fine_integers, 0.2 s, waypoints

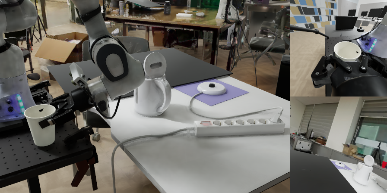R 34 -236 95, -91 23 -35, 25 97 0, 82. Camera -125 -1071 525, 49 77 -41, 84 -54 0
3378,-23614,9463,-2442,-19129,-1687,8241

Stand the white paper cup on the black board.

4201,-23212,13728,-2510,-19068,-1859,8255
